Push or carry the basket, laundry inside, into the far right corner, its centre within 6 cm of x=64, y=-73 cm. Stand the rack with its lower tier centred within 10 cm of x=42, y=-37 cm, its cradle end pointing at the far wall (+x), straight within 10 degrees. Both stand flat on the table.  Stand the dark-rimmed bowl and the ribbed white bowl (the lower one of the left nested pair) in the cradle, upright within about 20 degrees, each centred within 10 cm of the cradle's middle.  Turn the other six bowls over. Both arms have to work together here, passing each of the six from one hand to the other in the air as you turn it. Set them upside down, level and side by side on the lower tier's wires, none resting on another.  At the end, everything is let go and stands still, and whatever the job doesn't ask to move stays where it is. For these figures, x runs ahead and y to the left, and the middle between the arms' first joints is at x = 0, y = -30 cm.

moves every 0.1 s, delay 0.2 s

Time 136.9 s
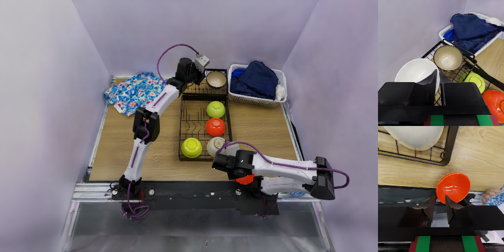C561 R557721308513593535596480519029 L522687437572526565565509425009

R492510504501499505500 L495524501494500503492
R492507504500499505500 L495512501496500502492
R493504504500500504500 L496507501
R494502503500500504500 L497506501
R494501502500500503500 L497508500
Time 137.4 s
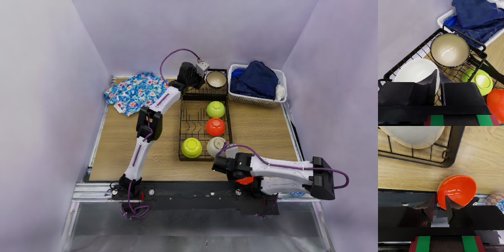C561 R557726308512593536596481519029 L522699438570533563565506424009

R495501502 L497510499497500502492
R496501502 L497511499497500502492
R496501502 L497511499497500502492
R497501501500499502470 L497510499497500502514
R497500500499499502470 L497508499497500501510
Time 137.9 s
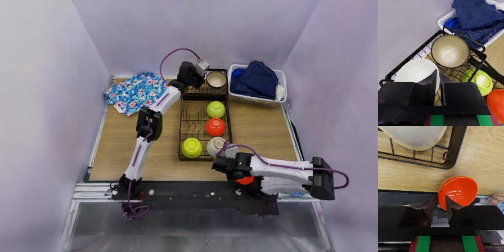C561 R556727309511593536597482518029 L522698439571532563565507424009

R498500500499499501481 L498506500498500501509
L498508499
L499510498497499501500
L499510498497499501500
R497496499 L499501498
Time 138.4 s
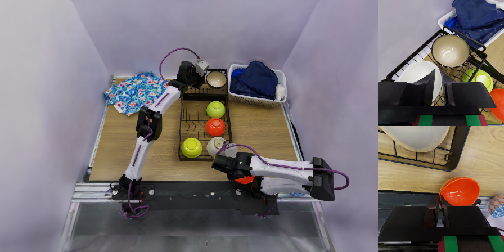C561 R556727309509593536597483519005 L521698439571533563564507424019

R493493498 L499493498
R485492498 L499481499
R477490497 L499469500
R469488497 L497463495
R465486496 L494465489497499500500
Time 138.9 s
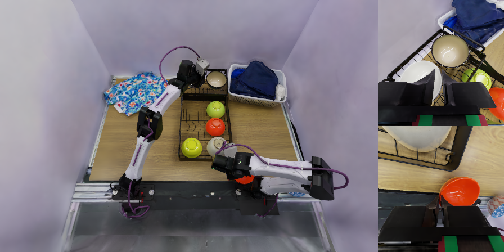C561 R554727309509593535596483520005 L521695439571534562564506424019

R468477496501503502496 L492476478492499496500
R472468496501503502496 L490479470488498492500
R481454497500504502496 L488478457484497484515
R489445497499504501496 L489462449485495475515
R493445496496507503496 L492451444485494467523
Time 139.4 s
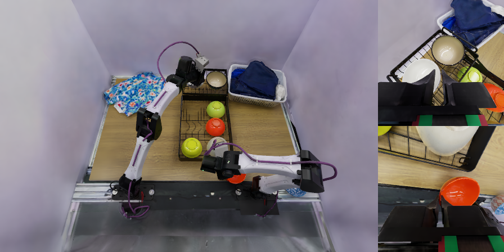C561 R542721309507593536597485521005 L519693434569541559566498425021

R494449494493509505496 L495448443485493462513
R491459494488513510496 L499455440483494459520
R485464495484517516496 L499464440481493459512
R478467501481520523496 L497469441479493459521
R471466505480520530496 L495468441479493458513
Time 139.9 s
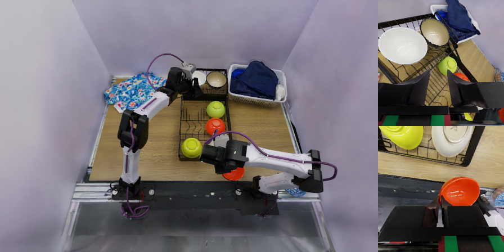C561 R536702308498595531599497514005 L512693413575536556567458438052

R465461516482519536496 L494465441479492458516
R458456524484518542496 L493464441480492458507
R456452537489515546496 L493464442480492458506
R456450547492513549496 L494466441480493458500
R462449558498509551496 L497469444481493460500
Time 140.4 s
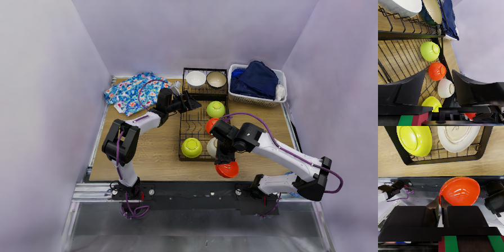C561 R530694315474596514594528483005 L507696390579525556548418469076

R469450564502505551496 L500470447482494462500
R480457568508501550496 L509469458487494468500
R488460570513498549496 L513470469490494473500
R497469570519494546496 L510470483496494480500
R503474569523492543496 L504474492499494486500
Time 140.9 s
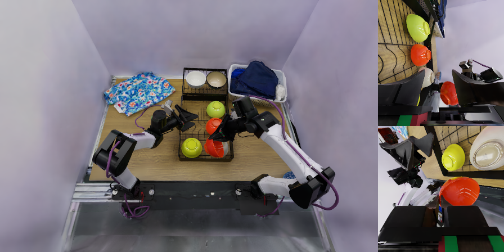C561 R524683339433571523561570462005 L506696370581513557516401499077

R510480561528490538496 L497478498502495491500
R515483554531489534496 L496482498502496493500
R508479533526490525496 L496485497503497495500
R500475515521490517496 L496486496503497495500
R494472501516490510496 L496488497503498496500
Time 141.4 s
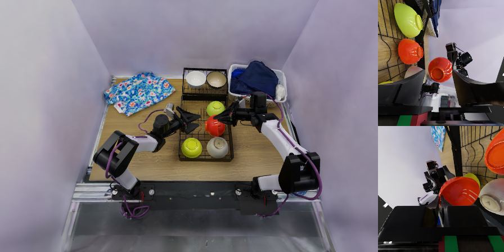C561 R530685366413534536526593476005 L509693368581507559505400504077

R493476495511491507496 L498490498502499497500
R494483495507493505496 L501494498
R495486496505494504496 L501500499
R495488497504496503496 L501502499
R496492498503497502496 L501503499
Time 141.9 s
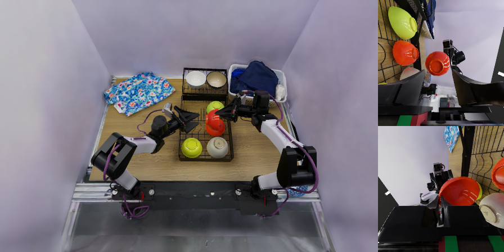C561 R530681369409521535518598489005 L508689367579501561501400501077

R497494500 L501503499
R498496501 L501503499
R500498502 L500503500
R500499502 L500503500
R500499502 L500503500
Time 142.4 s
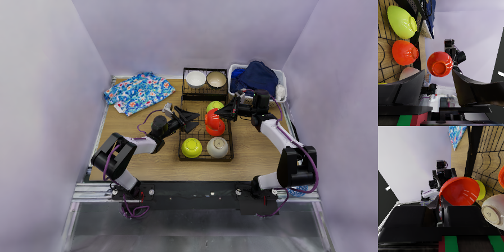C561 R529679368407517532516598493005 L508689367579501561501400501077

R500500502 L500503500
L500503500
L500502500
R500502501 L500502500
R500502501 L500502500
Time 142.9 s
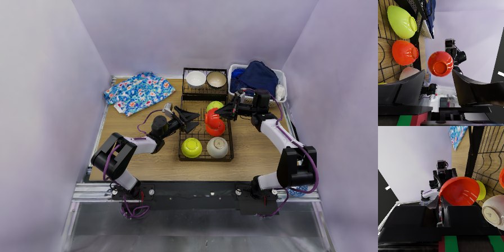C561 R529678368407517532516599494005 L508689367579501561501400501077

R500502501 L500502500
R500502501 L500502500
L505500499500499500500
L511498497500498499500
L517498497
L519497499500497498500
L516497504500496499500
L515497508500496499500
L513494510501497498500
L511493510501497498500
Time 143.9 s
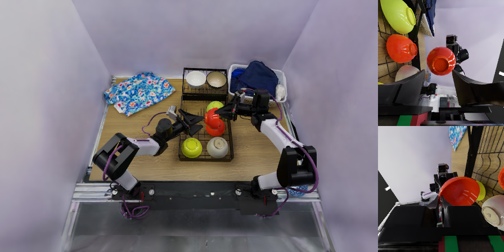C561 R529678368407518532516598493005 L513690364580502560501400502077

L508495509
L506494508
L505493507
L504493507
L504494506
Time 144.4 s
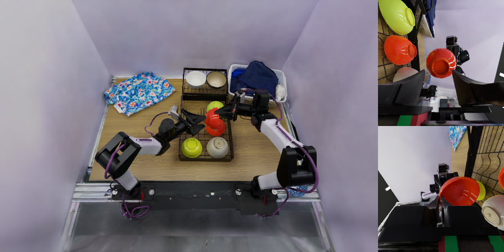C561 R529678368407518532516598493005 L516690364578502562501400502077

L505494506
L504495505
L503497503
L501498501
L500498500
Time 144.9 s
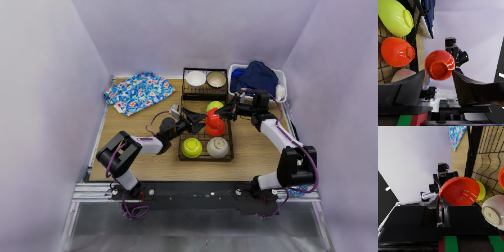C561 R529678368407518532516598493005 L517689366578501563500400502077

L500498500
L500498500
L500498500
L500498500
L500498500
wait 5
L500500500500501500460
L500500500500501500460
L500500500500500500460
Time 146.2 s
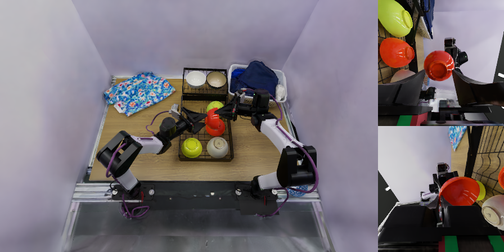C561 R529678368407518532516598493005 L517688366578500563500400501071

L500499499500501500460
L500499499501501500460
L500499499501501500460
hold
hold
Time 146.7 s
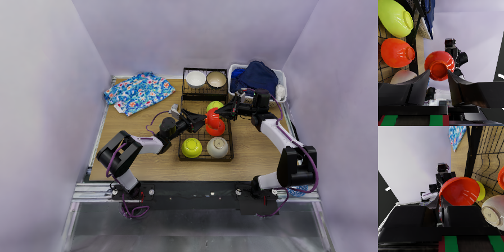C561 R529678369407518533516598493005 L517688367577501563500400502050

R500500499499500500526
R500500499499500500526
R500500499499500500522
hold
R502500501
R502499501
R502499501
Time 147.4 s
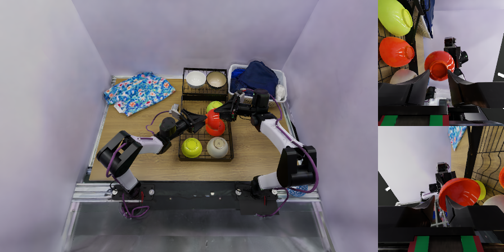C561 R529678368407518532516598492030 L517688366578501562499400502050

R513501501 L494497501
R523502501 L488495500
R539505500500501496500 L488497506500500509490
R549508498501501491500 L487500512500500517490
R552512491499501482500 L489502517500501526490
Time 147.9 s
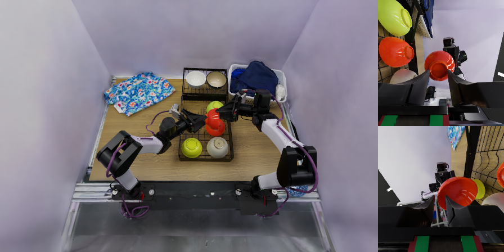C561 R532679368407519533516598490030 L516688366579501562500400501050

R552521483497501475500 L492504519500502531490
R551534472491502468500 L491514520498503538490
R552544464487504462500 L489524519496503543490
R555548456485505458500 L486531519495502546490
R558546451486505455500 L484537519494502548490
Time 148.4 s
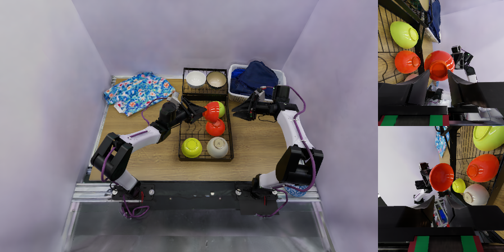C561 R553681368417538540537592488030 L515683376576517562526404495050

R561542445487505453500 L481547520492501551490
R564535441489505452500 L477552520491499553490
R565534437489505453500 L474549518492499553490
R566538432487506454500 L472543517493499553490
R565541428485507456500 L471538514493500552490
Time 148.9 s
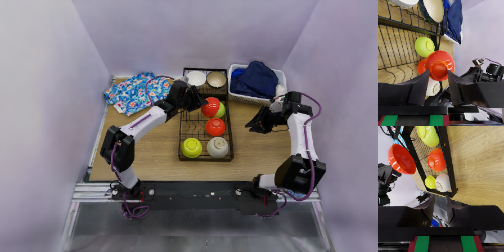C561 R574693353450577539573562472030 L516684388562549561567427491050

R565539427485506457500 L471535512493500552490
R564534427485506459500 L469536509493500550490
R562531427486506460500 L466536508493499548490
R558530430486505463500 L464540504493499541490
R553529433486504466500 L464541503493498535490
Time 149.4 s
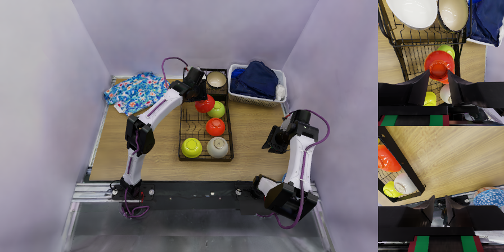C561 R595703329497594533589518457030 L515690401532571562594468489050

R547530445488502472500 L467532495493498526490
R542532456489500477500 L473518493495498518490
R531524473491498484500 L478507491497498512490
R521514486493496490500 L482500491498498509490
R514505496496496493500 L484500492498497508490
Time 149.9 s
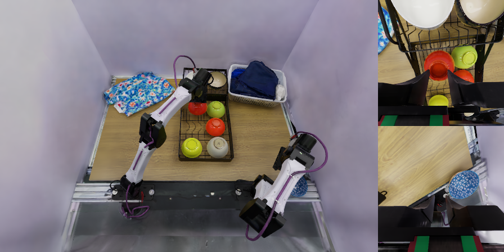C561 R610713307530593522585485449030 L511701405512580559599494488050

R511503498497497495500 L484500491498497507490
R508504497497498496500 L486500492498498506490
R507504496496499496500 L491498493499498504490
R505505496497500497500 L494498494
R503503496 L496497495
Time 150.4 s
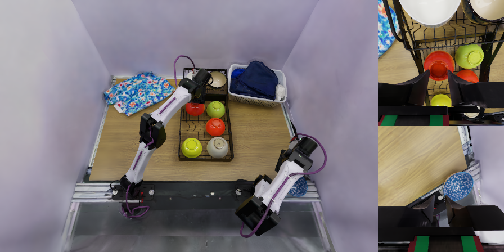C561 R613714306534591522586479453030 L508702404506581559599500490050

R502502498 L499496497
L501493498
L502490500
L502491500
L502494501
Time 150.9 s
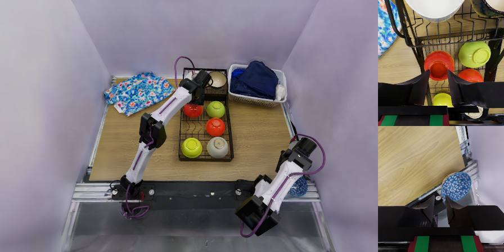C561 R614715305537591519585476453030 L506704403503582557599503490050

L502498501
L502502501
L502504501
L502504501
L502504501
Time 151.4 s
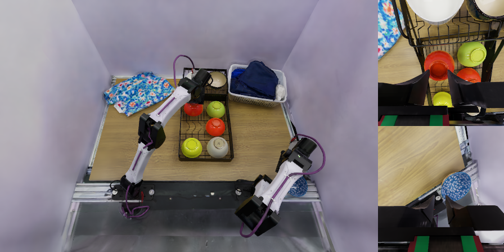C561 R614715305537591519585476453030 L506701403504581559600502490050

L502504501
L502504501
L502504501
L501503501
L501503501
L501503501
L501503501
L500504501
R502509498 L501515504499500501490
R506518495 L501525506498499502490
R509524495 L500533509498499502490
R511522498 L499539510497499503490
R511516504502496498500 L497537510497499503490
R511512506503495497500 L497531510498499503490
